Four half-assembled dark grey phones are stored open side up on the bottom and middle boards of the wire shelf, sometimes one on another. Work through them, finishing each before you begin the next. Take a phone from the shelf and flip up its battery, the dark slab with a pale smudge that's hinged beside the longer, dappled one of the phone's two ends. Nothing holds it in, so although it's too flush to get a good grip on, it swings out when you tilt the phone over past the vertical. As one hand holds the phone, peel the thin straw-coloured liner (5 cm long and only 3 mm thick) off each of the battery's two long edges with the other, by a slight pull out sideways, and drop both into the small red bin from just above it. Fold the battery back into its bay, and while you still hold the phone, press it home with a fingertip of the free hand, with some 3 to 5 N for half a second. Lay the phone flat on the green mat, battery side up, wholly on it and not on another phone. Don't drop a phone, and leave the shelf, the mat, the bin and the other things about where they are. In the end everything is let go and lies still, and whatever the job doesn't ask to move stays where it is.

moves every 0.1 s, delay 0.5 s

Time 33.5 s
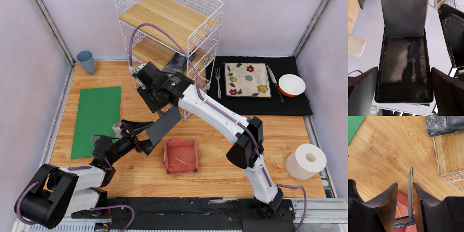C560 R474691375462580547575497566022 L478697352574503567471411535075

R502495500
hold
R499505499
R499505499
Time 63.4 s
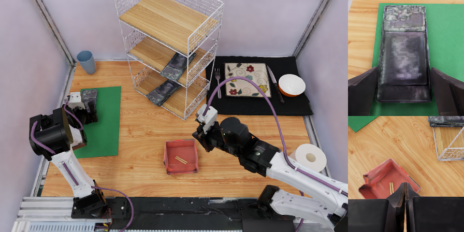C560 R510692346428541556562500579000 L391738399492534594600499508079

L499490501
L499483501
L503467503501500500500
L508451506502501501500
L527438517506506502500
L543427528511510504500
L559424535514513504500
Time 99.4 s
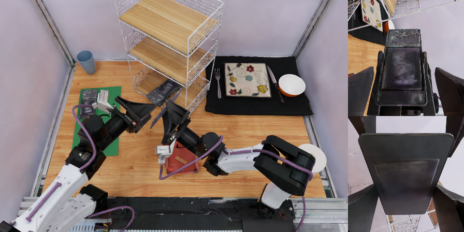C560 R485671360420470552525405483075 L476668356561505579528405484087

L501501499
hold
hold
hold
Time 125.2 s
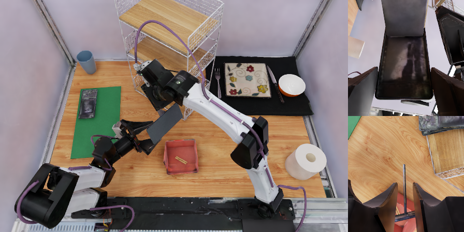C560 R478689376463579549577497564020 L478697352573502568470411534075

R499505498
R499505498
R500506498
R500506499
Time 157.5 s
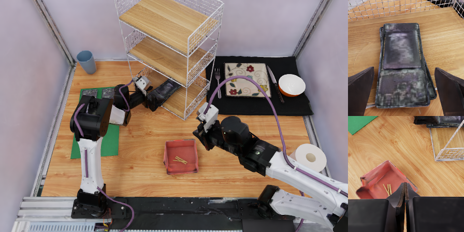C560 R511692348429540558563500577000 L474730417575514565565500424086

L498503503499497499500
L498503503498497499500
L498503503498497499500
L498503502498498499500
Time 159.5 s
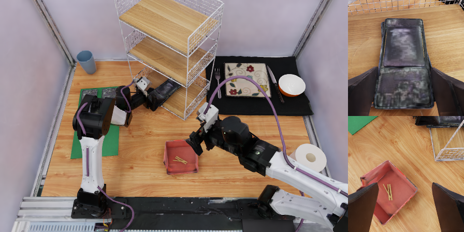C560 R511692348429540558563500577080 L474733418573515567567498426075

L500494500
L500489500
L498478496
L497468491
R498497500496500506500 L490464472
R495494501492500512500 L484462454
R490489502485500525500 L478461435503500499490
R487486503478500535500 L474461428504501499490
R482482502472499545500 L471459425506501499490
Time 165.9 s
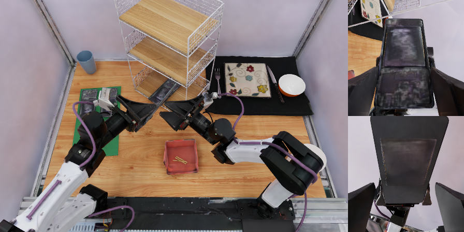C560 R486670359423470556476595517086 L477668356564507576528405485075

L504507496
L502506497
L502506498
L501506498
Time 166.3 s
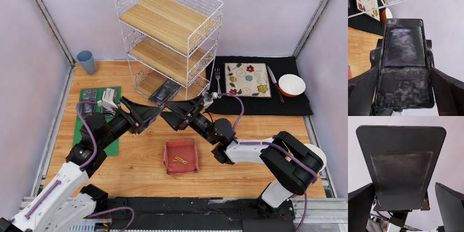C560 R486670359423470556476595517086 L480668353568507573527405483075

L501507498
L501506498
L501506498
L501506498
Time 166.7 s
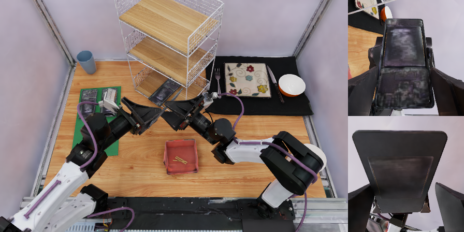C560 R486669359423470556475595517086 L481668352569507572527405483075

L501506498
L500505499
hold
hold
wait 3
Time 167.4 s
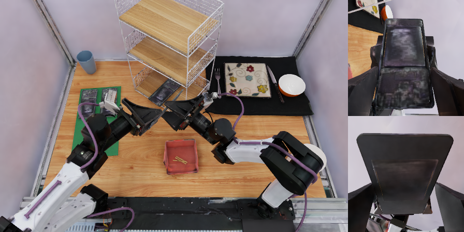C560 R486669359423470556475595517086 L481669352569507572527405484075

hold
hold
R500501500500500500460
R500501500500500500460
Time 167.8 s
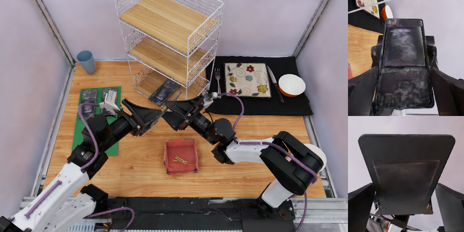C560 R486669359423470556475595517086 L481669352569507572527405483075

R500501500500500500460
R500501500500500500460
R500501500500500500460
hold
hold
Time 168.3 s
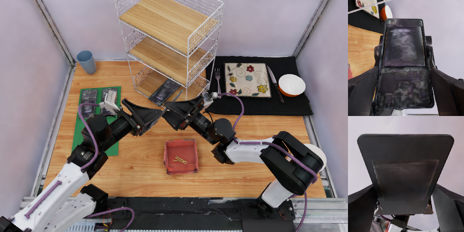C560 R486669359423470556475595517076 L481669352569507572527405483075

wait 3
L501501500500501500514
L501500500500501500512
L501500500500501500512
L500504500
L500504500
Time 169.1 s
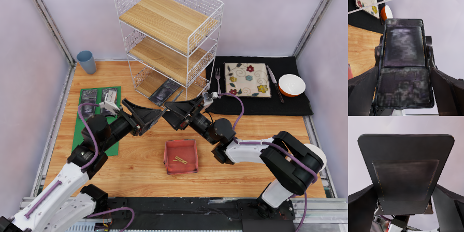C560 R486669359423470556475595517075 L481669352569507572527405483075

L500504500
L500504500
L496504505499498501500
L491504509499496501500
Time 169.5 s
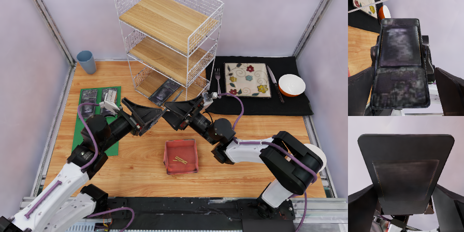C560 R486670359423470556475595517075 L481668352570505572526405482086

L486504513499493501500
L482504517499491501500
L483504516498491501500
L484504514498492501500
R501498500507503495490 L489504510498494501500
R502497500513506490490 L492504507498496501500
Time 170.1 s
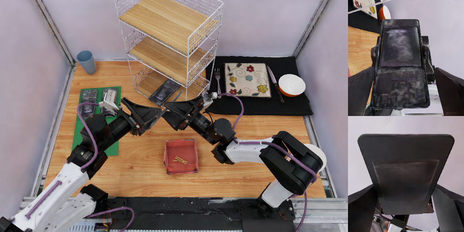C560 R486670359423470556475595517075 L480668353569505572526405482086

R502496500525512481490 L495504505498497501500
R502494499535517474490 L496504504498497501500
R504489498546521467490 L497504503498498501500
R504486498553525463490 L497504503498498501500
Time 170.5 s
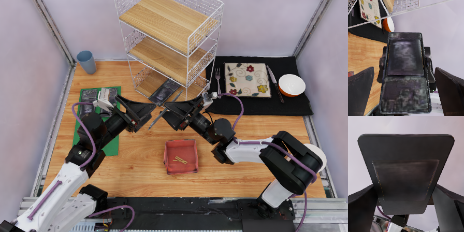C560 R486670359423470556476596517075 L475668356564505577527405484086

R505488501557528460490 L497504503498498501500
R505490504559530458490 L497504503499498501500
R505492506559531456490 L498503503
R506491507560532456490 L498504502
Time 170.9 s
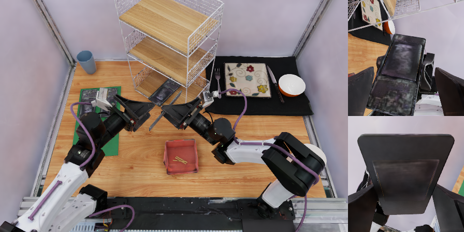C560 R486672359422472556494592538075 L475668357563505578527405484086

R507488506561532456490 L499503501
R507486506562532457490 L499503501
R508484507563532457490 L500503501
R508484507563532458490 L500502501
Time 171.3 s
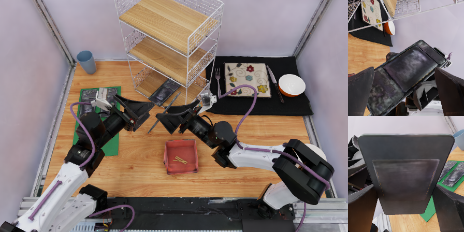C560 R485670357423470555533556576075 L474668357562505578528405484086

R508486508563532458490
R507488507563531458490
R507487506558529462490
R507485505554526466490
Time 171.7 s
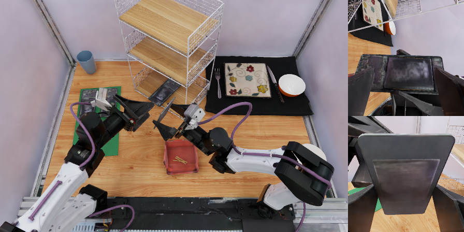C560 R484672356422470555561489579075 L474668357562506578528405485086

R507484503545522473490
R507484501538518479490
R507484500528513486490 L503500497500501501500
R506485500521510491490 L506500495500502501500
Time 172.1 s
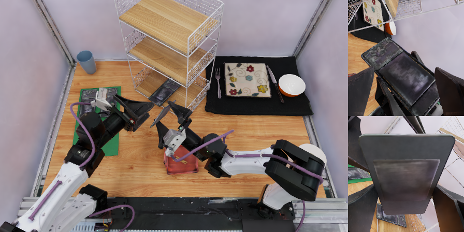C560 R483672357422469555556427539075 L474669357562506578528405485086

R505488500513506496490 L509500492500504500500
R504490500508504499490 L512499491500505500500
R503492501505502500490 L511499491500505500500
R503493501503502501490 L510499492500505500500
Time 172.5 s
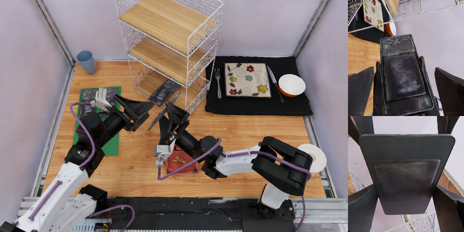C560 R484672358423468555535406495075 L474669358562506579528405485086

R503494501502501501490 L506498495501503500500
R503494501 L504498496
R502495501 L503498497
R502496501 L503498497
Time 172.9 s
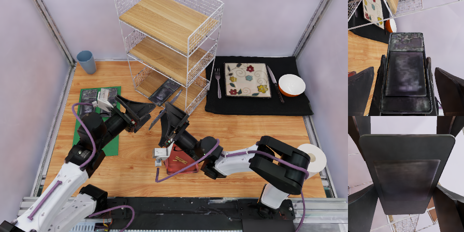C560 R484671358423466554528406482075 L476669356563507577528405485086

R501496501 L503499497
R501497501 L503498497
R501497500 L503498498
R500497499 L502499499
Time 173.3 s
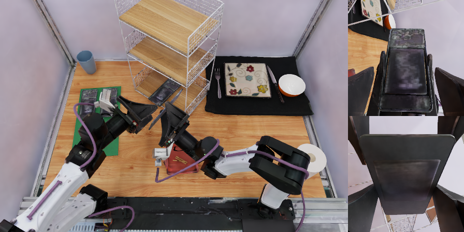C560 R484670358423465554528406480075 L477669355565507576528405485086

R500497499 L501498499
R500497500 L501498499
R501497500 L501498499
R501497500
R500497499
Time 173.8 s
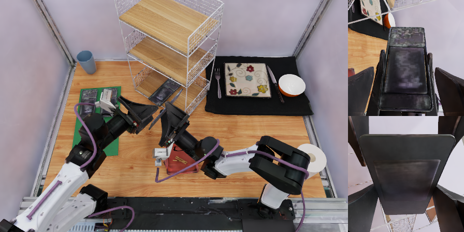C560 R484670358424465554528406480075 L477669355565507575528405485086

R500497499
R500497499
R501497500
R501497500
R500498500
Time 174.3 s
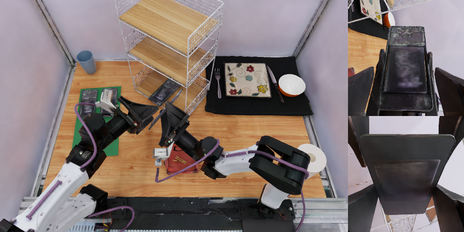C560 R484670358424465554528406480075 L478669355566507575528405484086

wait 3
L503498498500501500500
L505499495500503500500
L507499493500504500500
L507498493500504500500
